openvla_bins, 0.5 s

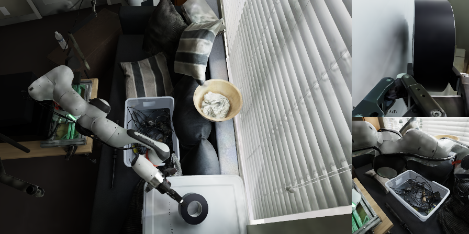R 35 457 1193, 72 69 8, 30 -20 -93, 50. Camera 1707, 0 -45 -89

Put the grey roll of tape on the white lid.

120 129 147 128 129 127 188
